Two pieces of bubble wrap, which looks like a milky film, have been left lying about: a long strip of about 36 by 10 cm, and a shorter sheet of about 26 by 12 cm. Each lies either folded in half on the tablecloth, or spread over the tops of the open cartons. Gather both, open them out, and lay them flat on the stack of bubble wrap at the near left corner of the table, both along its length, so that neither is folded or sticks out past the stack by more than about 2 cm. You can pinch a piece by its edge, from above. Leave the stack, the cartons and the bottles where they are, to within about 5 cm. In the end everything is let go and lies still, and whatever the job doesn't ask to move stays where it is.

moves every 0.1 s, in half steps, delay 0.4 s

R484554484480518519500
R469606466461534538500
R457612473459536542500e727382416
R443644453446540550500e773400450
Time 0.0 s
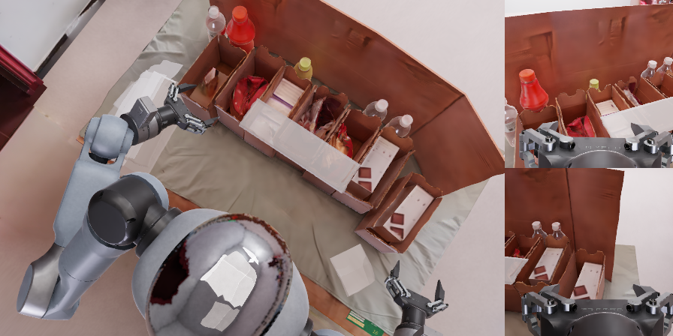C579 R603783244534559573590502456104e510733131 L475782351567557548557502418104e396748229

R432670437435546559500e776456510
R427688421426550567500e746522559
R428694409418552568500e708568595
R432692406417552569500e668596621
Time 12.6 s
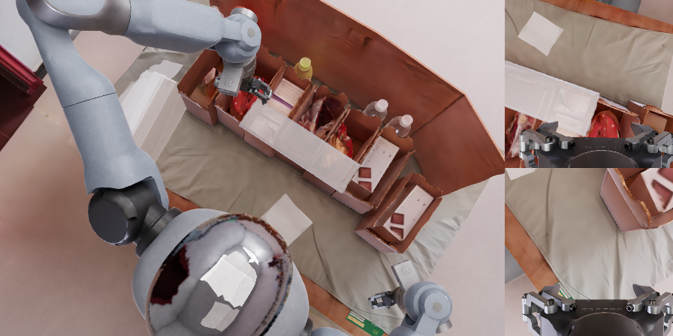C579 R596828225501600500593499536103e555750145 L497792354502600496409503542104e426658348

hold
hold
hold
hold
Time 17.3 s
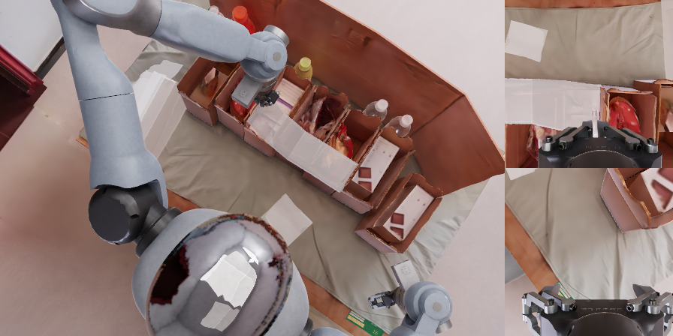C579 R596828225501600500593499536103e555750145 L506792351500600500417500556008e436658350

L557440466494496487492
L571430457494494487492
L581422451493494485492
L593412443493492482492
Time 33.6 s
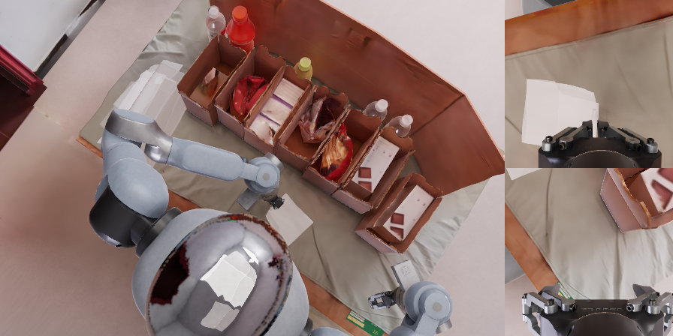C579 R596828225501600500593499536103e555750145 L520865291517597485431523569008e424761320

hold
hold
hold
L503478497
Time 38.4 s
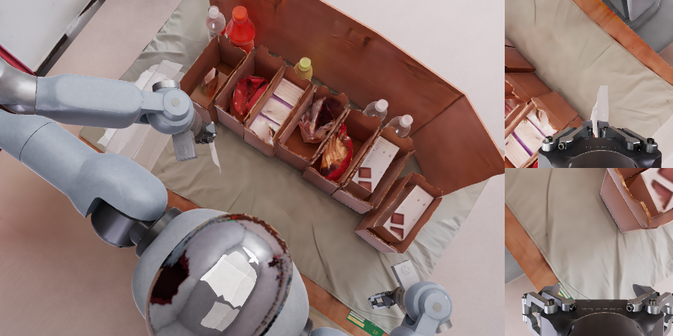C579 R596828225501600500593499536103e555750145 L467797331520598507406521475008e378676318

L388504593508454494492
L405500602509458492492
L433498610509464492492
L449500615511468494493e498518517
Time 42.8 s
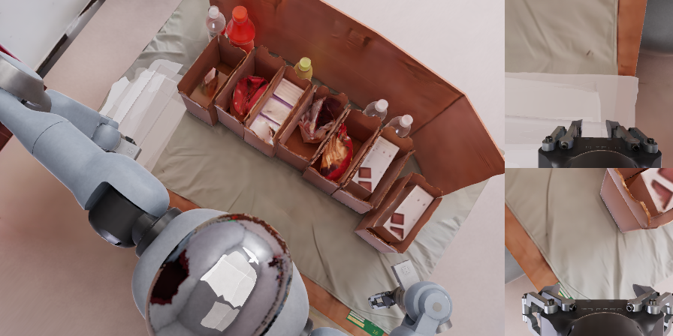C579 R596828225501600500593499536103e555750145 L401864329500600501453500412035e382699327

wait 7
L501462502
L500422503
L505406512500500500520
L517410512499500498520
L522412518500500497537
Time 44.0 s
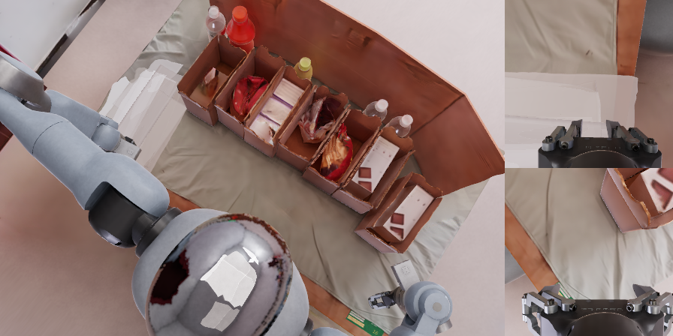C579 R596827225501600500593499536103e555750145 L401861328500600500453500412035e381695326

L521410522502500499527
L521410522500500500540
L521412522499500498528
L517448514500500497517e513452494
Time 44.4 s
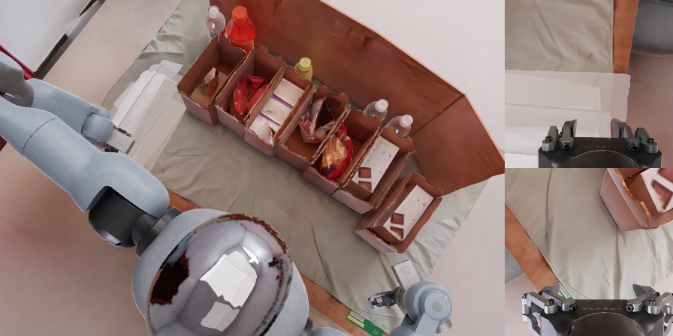C579 R596827225501600500593499536103e555750145 L401842332499600500453500412061e380678323

L508484506502500499505e512482505
L501502492
hold
hold
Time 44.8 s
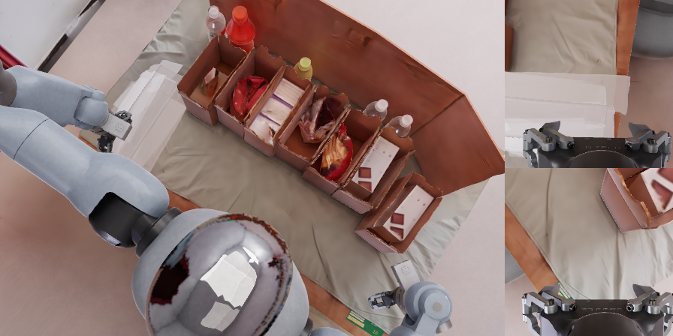C579 R596827225501600500593499536103e555750145 L404826337500600501454501411102e381665319

hold
hold
hold
hold
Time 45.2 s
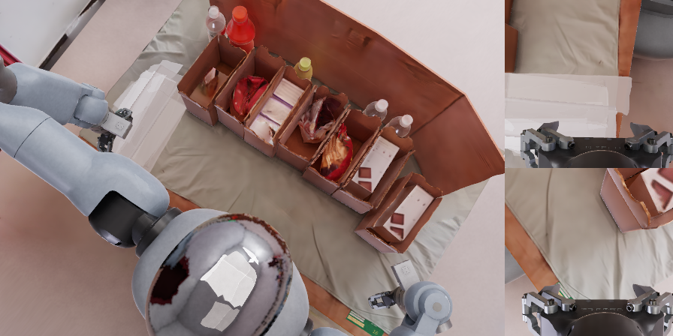C579 R596827225501600500593499536103e555750145 L405826336500600500454500411102e382664320

hold
hold
hold
hold
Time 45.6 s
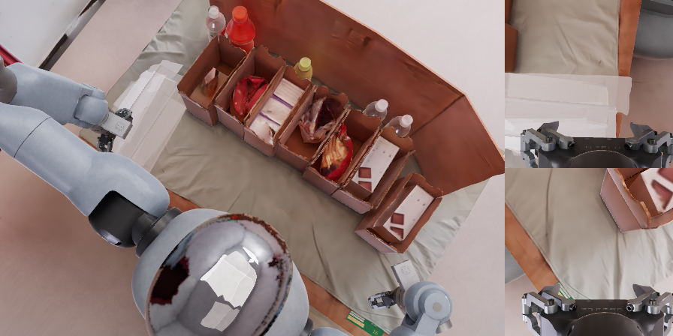C579 R596827225501600500593499536103e555750145 L405826336500600500454500411102e382664320

hold
hold
hold
hold
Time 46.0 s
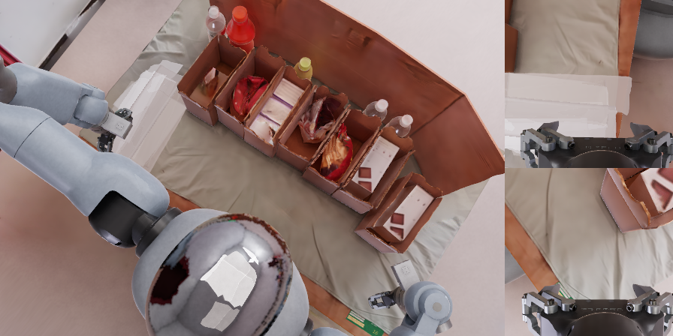C579 R596827225501600500593499536103e555750145 L405826336500600500454500411102e382664320

hold
hold
hold
hold
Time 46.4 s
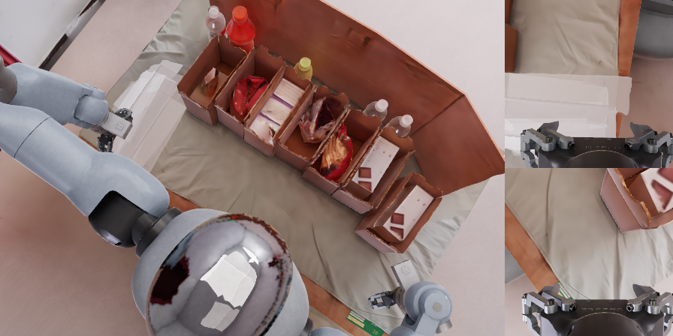C579 R596827225501600500593499536103e555750145 L405826336500600500454500411102e382664320

done
